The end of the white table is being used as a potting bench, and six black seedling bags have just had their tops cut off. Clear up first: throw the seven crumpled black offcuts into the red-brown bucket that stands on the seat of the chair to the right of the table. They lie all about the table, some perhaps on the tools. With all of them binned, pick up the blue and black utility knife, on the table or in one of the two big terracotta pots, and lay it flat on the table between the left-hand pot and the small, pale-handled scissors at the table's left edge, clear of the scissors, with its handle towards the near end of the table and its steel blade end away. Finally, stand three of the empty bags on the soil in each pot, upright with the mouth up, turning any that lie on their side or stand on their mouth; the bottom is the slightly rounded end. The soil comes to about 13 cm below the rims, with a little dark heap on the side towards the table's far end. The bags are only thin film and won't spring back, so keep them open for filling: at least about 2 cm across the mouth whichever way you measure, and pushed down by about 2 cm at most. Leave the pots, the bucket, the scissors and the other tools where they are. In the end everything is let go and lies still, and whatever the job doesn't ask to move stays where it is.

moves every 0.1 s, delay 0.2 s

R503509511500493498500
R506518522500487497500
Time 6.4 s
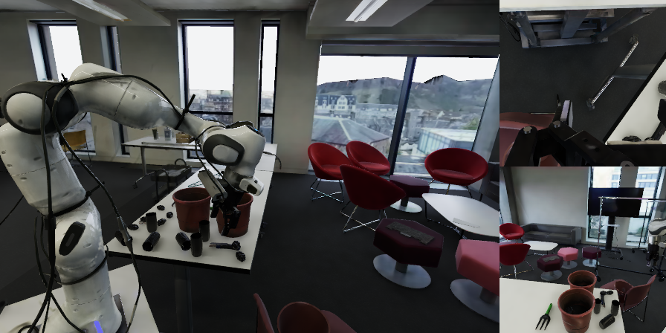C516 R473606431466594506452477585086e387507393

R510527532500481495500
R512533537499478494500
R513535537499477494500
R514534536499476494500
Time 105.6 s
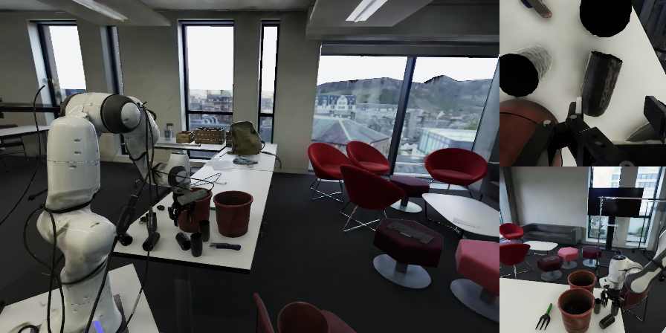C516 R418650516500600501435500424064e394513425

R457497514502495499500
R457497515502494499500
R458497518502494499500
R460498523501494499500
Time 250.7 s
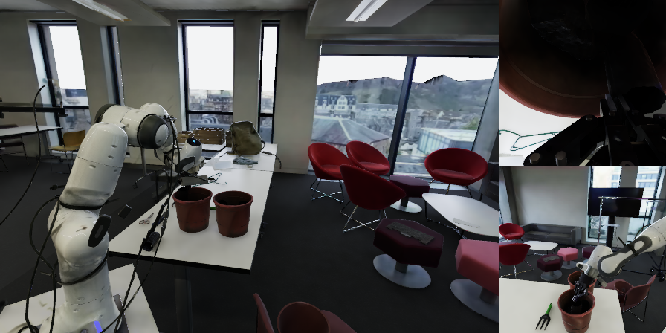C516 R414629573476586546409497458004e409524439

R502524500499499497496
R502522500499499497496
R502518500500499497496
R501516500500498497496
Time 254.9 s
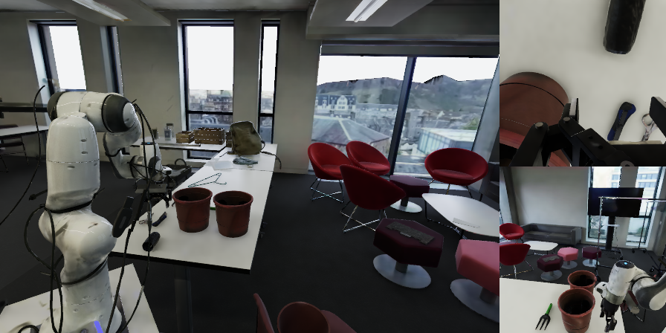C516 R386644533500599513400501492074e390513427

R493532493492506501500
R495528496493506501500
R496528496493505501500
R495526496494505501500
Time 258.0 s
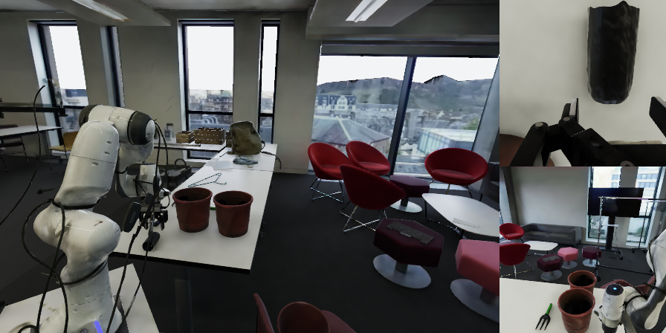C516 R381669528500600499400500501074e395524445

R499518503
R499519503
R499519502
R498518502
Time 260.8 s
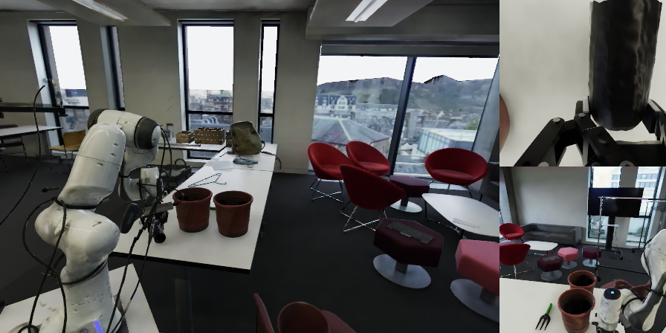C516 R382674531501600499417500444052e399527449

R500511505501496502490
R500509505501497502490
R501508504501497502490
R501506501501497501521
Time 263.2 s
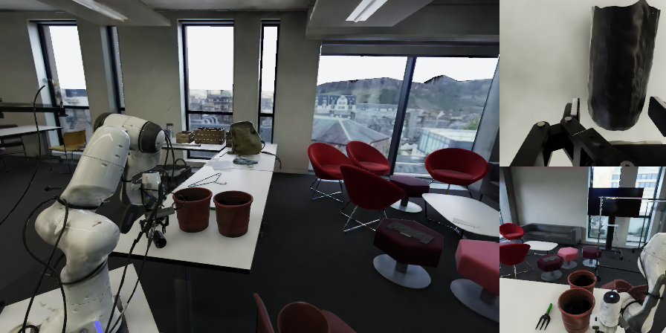C516 R381678530499600499420499440071e401530451

hold
R500478499500502500500
R501455499499505499500
R504451495497512498500
R508455490494519496500
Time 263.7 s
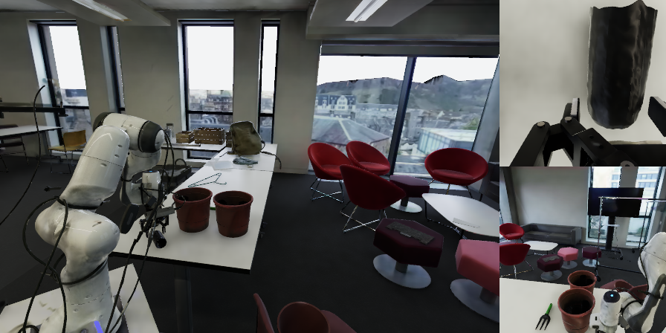C516 R381675531498600500418498442071e400528449

R509469485492524495500
R508482484491527495500
R506491485490529496500
R506495487490529496500
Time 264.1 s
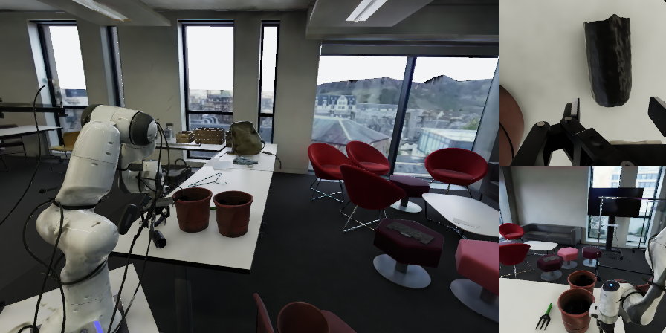C516 R384663528500600494408498462071e397522443

R507496490490530497500
R508496493490530497500
R508496494490530497500
R508496494490530497500
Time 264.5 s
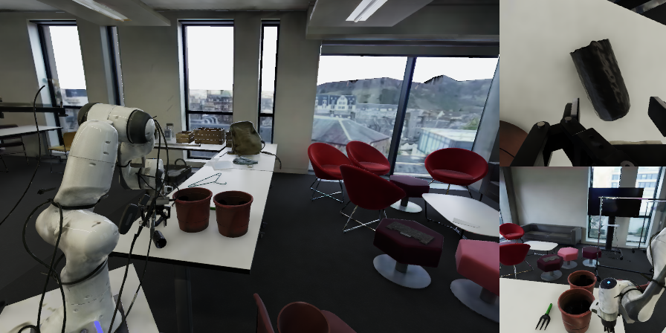C516 R386662524498599486401497489071e396522442

R507497495490530498500
R507498495490531499500
R507499495490530500500
R507500495490530500500
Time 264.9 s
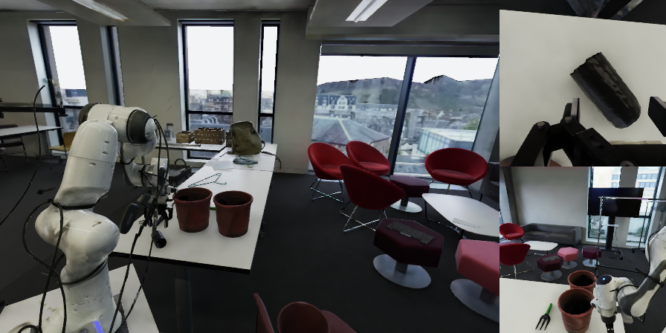C516 R388661522494598480401497514071e397522442

R506501495489530501500
R506501495489530502500
R507502495489530503500
R508503495489530503500
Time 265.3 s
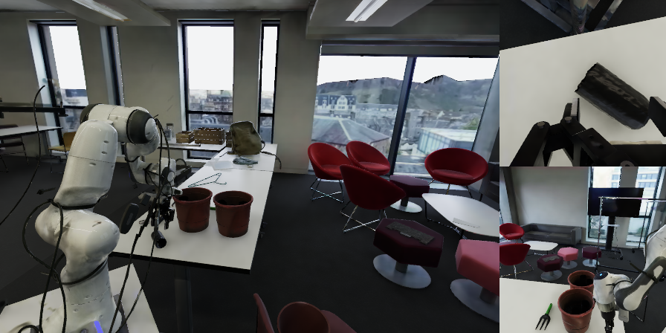C516 R390660519486596476409496541071e398522442

R508504495489530504461
R508504496489530505461
R507504496490530506464
R507504495490530506475
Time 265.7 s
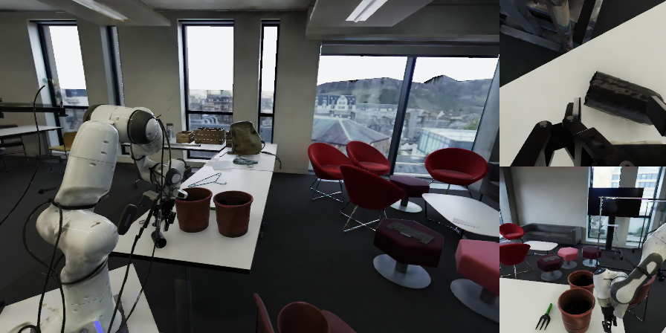C516 R393660517472593476427496568053e400522441

R506505494490530507485
R506505492490529507495
R505505491490529508500
R505505490491529508500
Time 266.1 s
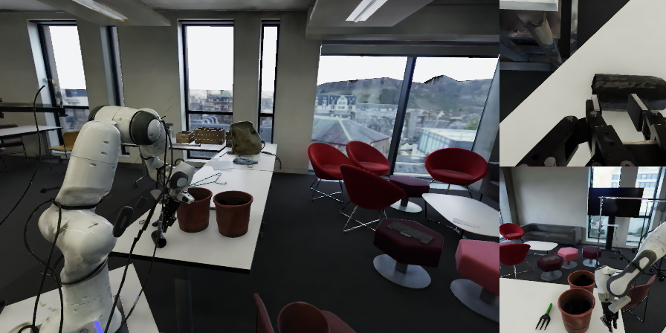C516 R395661516461590480446495584033e403523441

R505505490492529508500
R505505490492529508500
R506505491493529508500
R506504491494529508500
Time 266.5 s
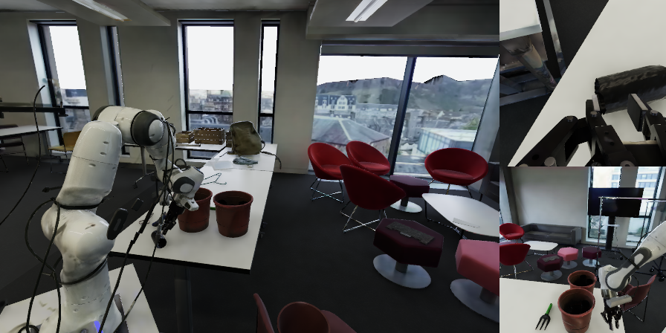C516 R396662514448585489472495596033e406523439

R506504491495529508500
R506503490496529508500
R506502489496529508500
R506502489497528508500
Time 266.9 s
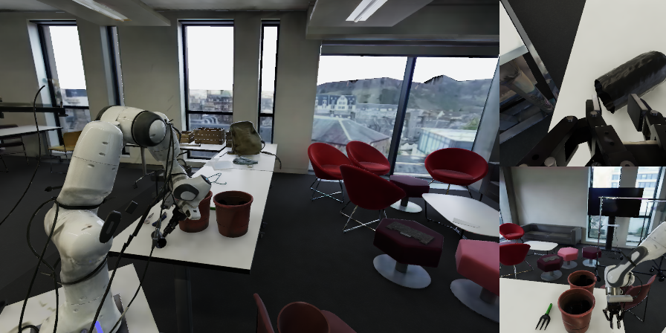C516 R398663513438579503500496600033e409522437

R506502489498528508500
R506502489500527508500
R505502489501526508500
R504502490502526508500
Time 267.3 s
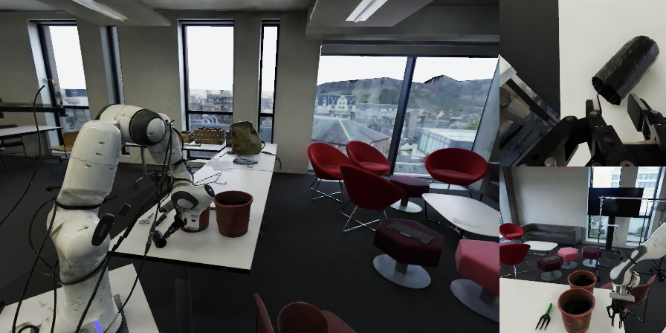C516 R401664510435573522530498595033e410521434

R504502491502526508500
R503502492503526508500
R503503494503526508500
R502504495504526507500
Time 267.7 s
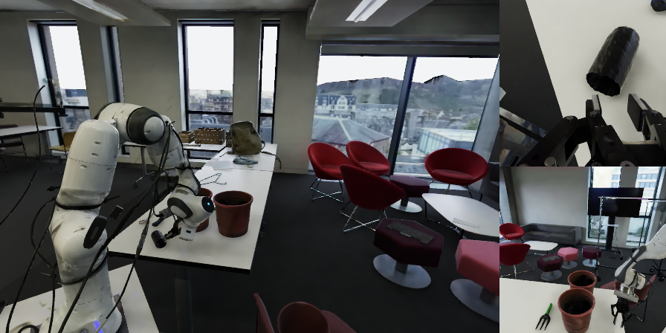C516 R404665508439567542555498583033e411520431

R500508499504525507500
R497510503504522506500
R495510505503517505500
R493510508502510504500
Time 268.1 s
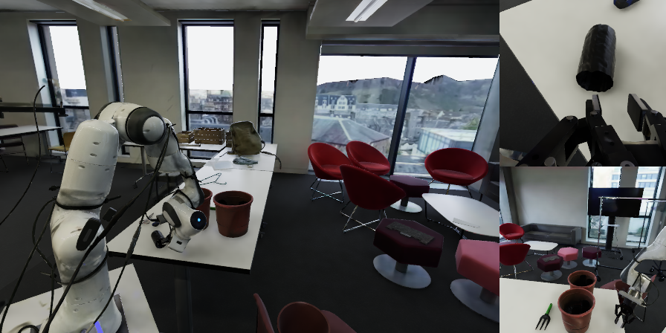C516 R405667507449561561576498565033e413519430

R493510510501506504500
R493510511501503504500
R493510512501502503500
R492511514501501503500
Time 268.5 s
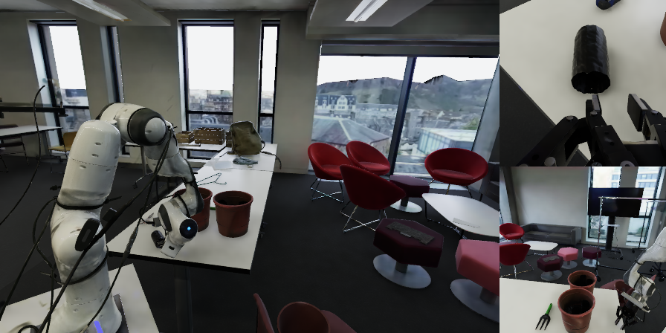C516 R404669507455559567582498557033e413520430

R493509514500501503500
R495508512
R496506511
R497506510
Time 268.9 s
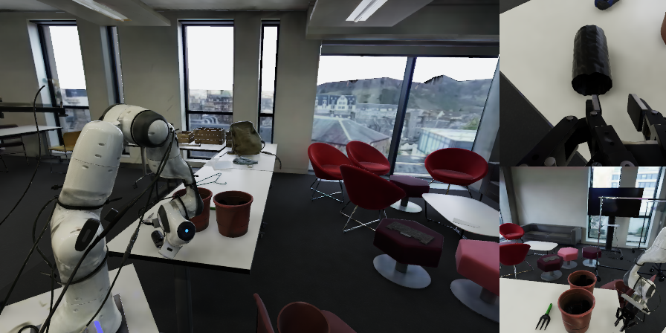C516 R403670508455558568583498556033e415521432

R497505509
R496506509
R497506508
R498505505
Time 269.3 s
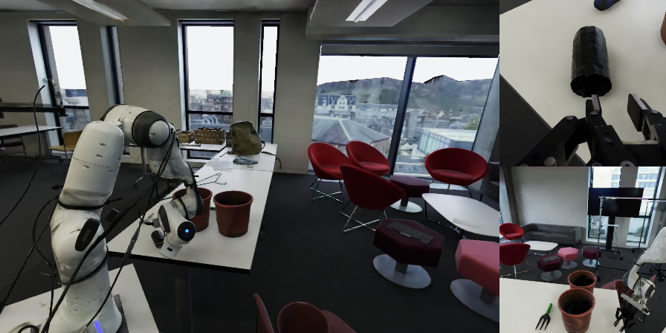C516 R403670510455558568583498556033e415522432

R499503503
hold
hold
R500497499
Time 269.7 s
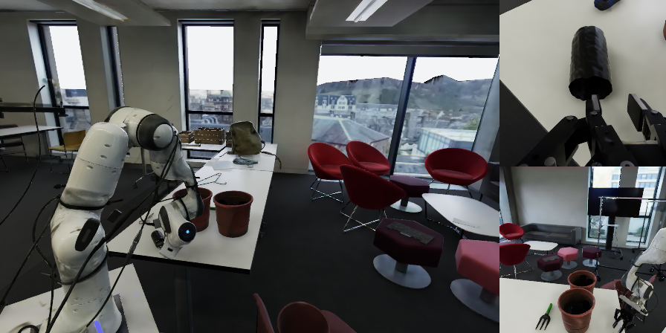C516 R402672511454557568582500557033e417524434

R500497499
R500497499
R500497499
R501497499
R501497499
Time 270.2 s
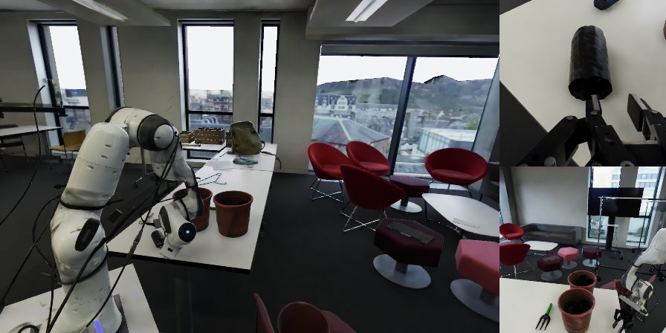C516 R402672511454557568583500556033e417524434

R501497499
R500498499
R500498498
R499499498
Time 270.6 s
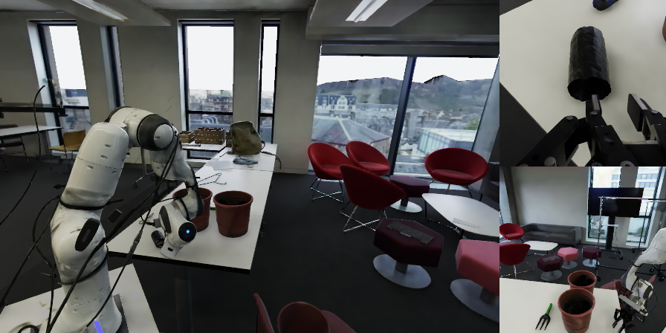C516 R402672511454557568583500556033e417524434

R499500497
R498500497
R499500498
hold
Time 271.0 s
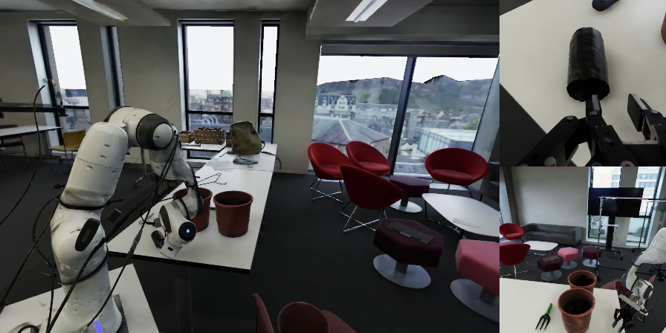C516 R402671511454557568583500556033e417523434

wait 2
R497502503
R495505506
R493507509
R493510512
R493513514
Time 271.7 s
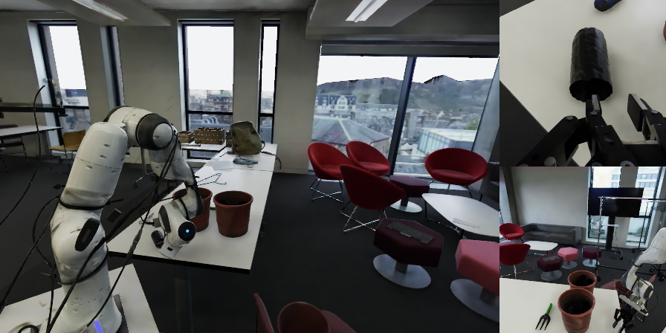C516 R401671511453557567582500557033e416523434

R493516517
R492519519
R491521520
R492521519
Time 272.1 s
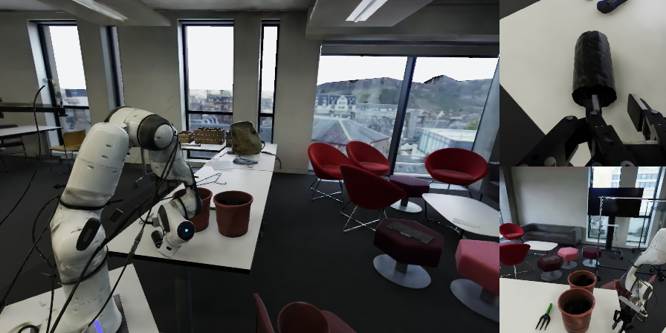C516 R399672513453557567582501557033e417524435

R493521517
R495519514
R497517513
R500513509502501498467
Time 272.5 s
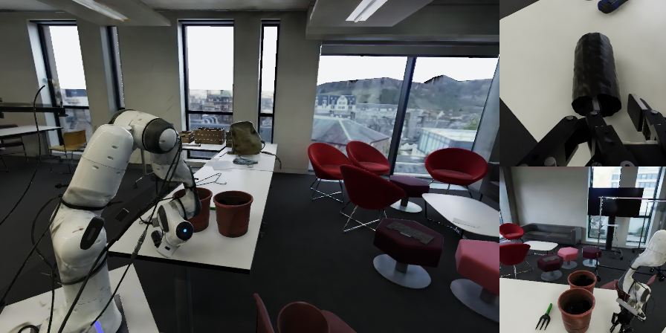C516 R396675517453557567582502557033e418527438

R502510506502501498467
R502509505501501498470
R502508505501501498480
R502508505501501498490
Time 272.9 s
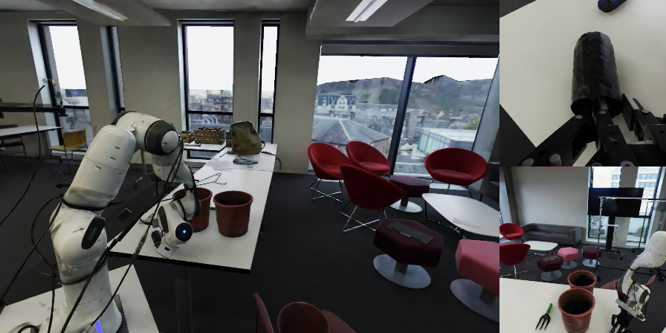C516 R396676517453557567583502556009e418528439

R502507505501501498493
R503483506500499497493
R504459508499497496493
R507443512494490493493
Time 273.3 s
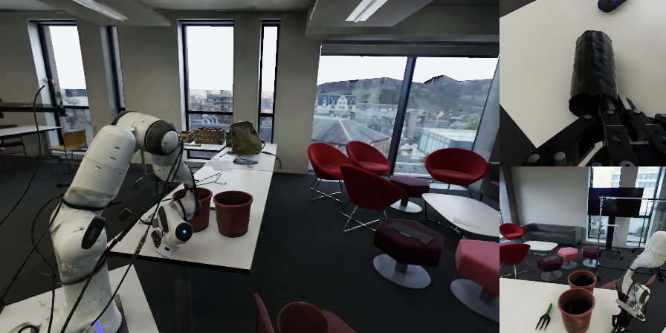C516 R396675517453557567583502556007e417526438

R510433513490485490494
R512434514488482488494
R512440515488481486494
R510449515488480486494
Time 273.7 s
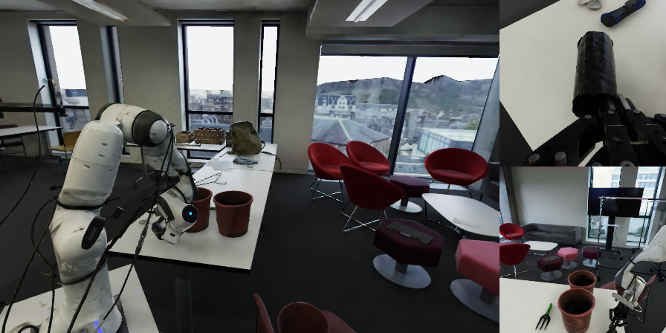C516 R399660522449565556574500568006e408519432

R510456515488480486494
R509460515488480487494
R509462515489479488494
R510462515490479489494
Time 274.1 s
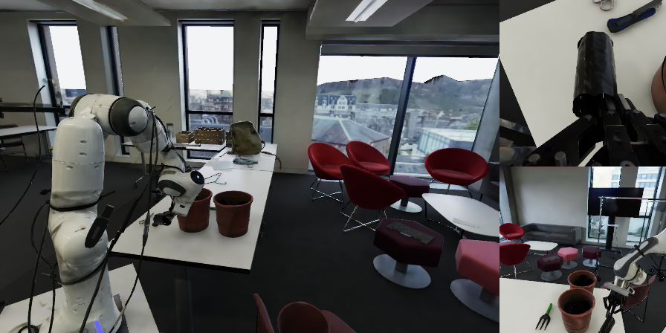C516 R403645527452580536557497582006e399513425

R511462515490479489494
R512462515490478488494
R513462516491478487494
R513463516491478487494
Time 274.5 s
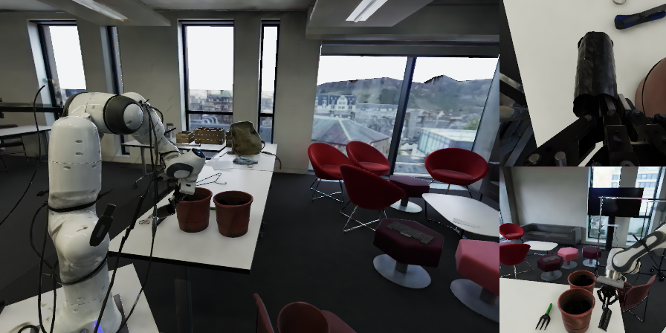C516 R406633531459589520537497593006e397513424

R514464517492478487494
R515466517492478487494
R516468518493477486494
R517471519494477486494
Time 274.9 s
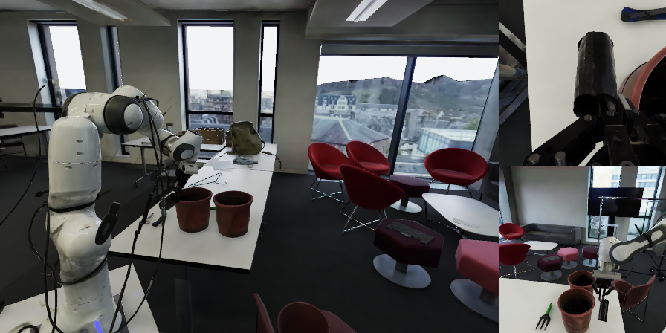C516 R410621536472596507515497599006e396513425

R517472520494477486494
R518474521495477486494
R519476522496476485494
R520481523498476485494
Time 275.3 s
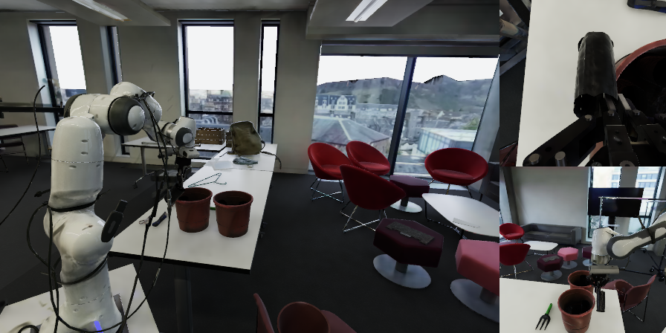C516 R414610542489599501494498600006e396514428

R520485523499476485494
R521491523500476484494
R521495524502476484494
R522501526504476484494
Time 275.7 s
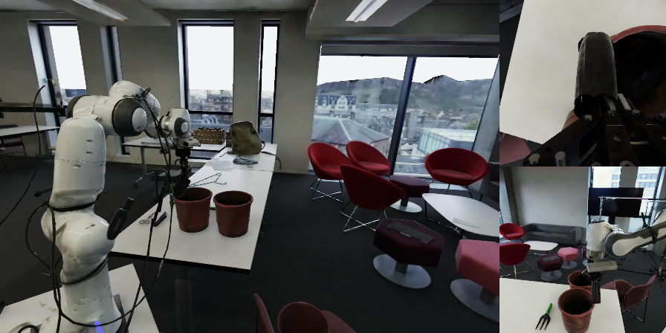C516 R419603549507600503472499596006e396515430

R522505527505477484494
R522508526507477484494
R521511524507477484494
R521512521508477485494
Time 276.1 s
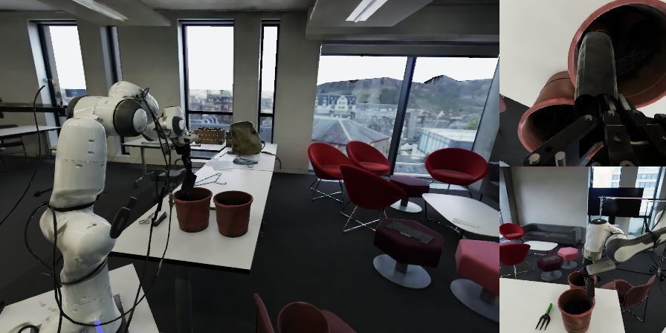C516 R425601559524596516450498587006e396515431

R520512518508479486494
R517511512505483489494
R515509508504486490494
R513507506503487491494
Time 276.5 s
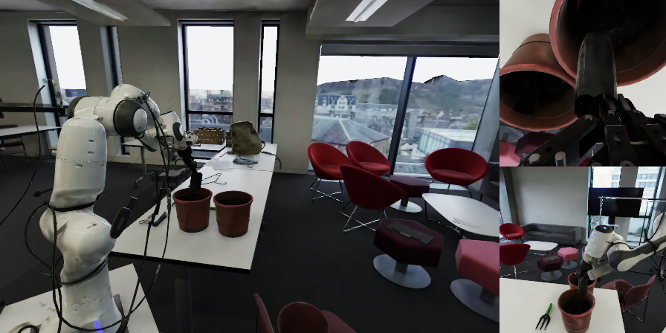C516 R429603566531590530436496577006e396515431

R512507505503488492494
R512507503503489493494
R513507502502490493494
R512507499500493494494
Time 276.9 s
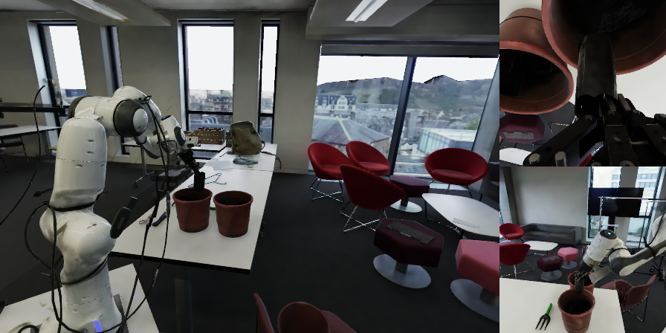C516 R431603569533586539429496570006e396516431

R512507499500493494494
R511506501501493495494
R510506500501494496494
R510507498499496496494
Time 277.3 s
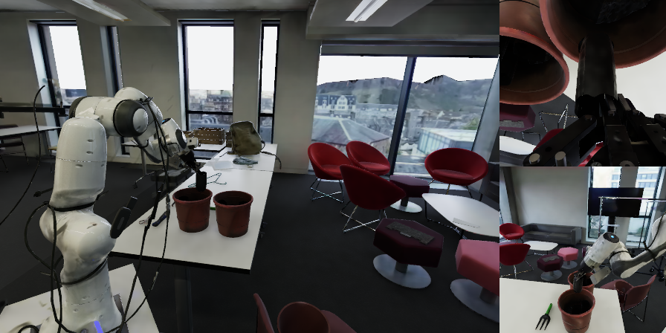C516 R432603571534583544424496565006e397516431

R509507496498497497495
R508507496498498497495
R508506496498498498495
R508506496497498498495
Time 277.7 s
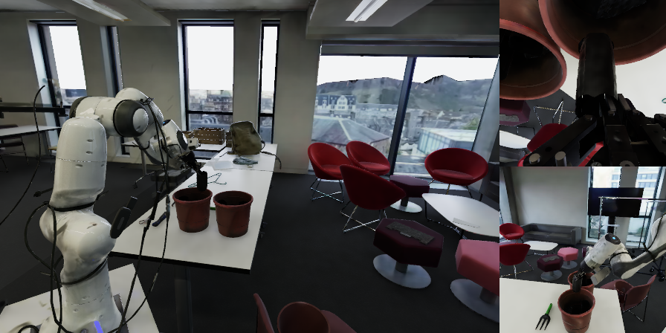C516 R432603571534582546423496564006e397516431

R507505497498498498495
R504504498
R501503500
R499502501
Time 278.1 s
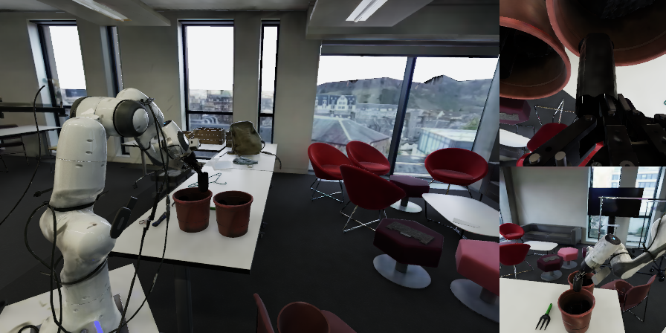C516 R435604570535582546422498563005e397516431

R498501502
R499500502
hold
hold
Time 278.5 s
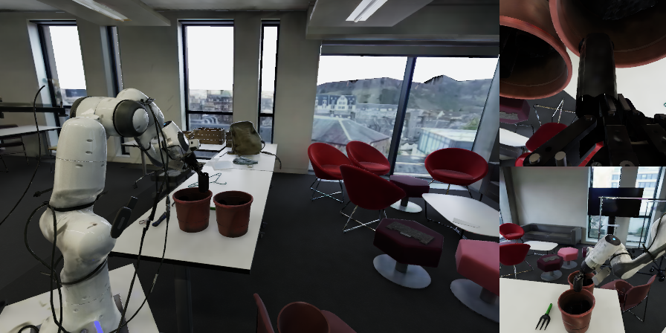C516 R434605570535582545422499562005e397516431

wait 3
R499515500
R499530499
R498543497
R497551497
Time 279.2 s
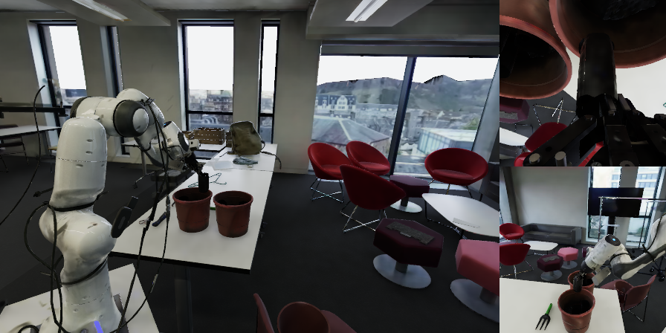C516 R434607570535582546421500561005e398516432

R497552497501503502495
R497550498501503502495
R498546498501503502495
R498541499501503502495
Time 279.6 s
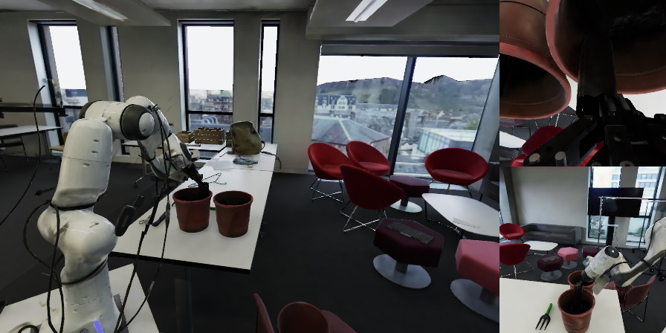C516 R434623569535582545421501561005e400520437

R498534499501503502495
R499527500502503501495
R499521501502503501495
R500514502502503501495
